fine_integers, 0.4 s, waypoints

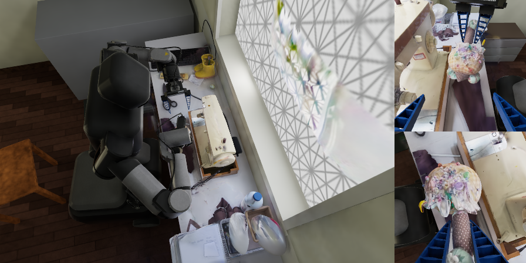R 228 -24 220, 6 40 -91, 98 -18 -1, 26. L 224 152 245, 17 -87 -47, -98 -19 1, 96. Camera 274 -573 1381, 3 46 -89, 100 -7 0
22813,-2424,21986,-21740,-18157,-4499,2573,22365,15208,24514,17352,-14215,10362,9589

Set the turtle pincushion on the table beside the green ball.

22553,-2018,22126,-21643,-18186,-4584,0,21899,12711,24678,16541,-14586,10229,10100
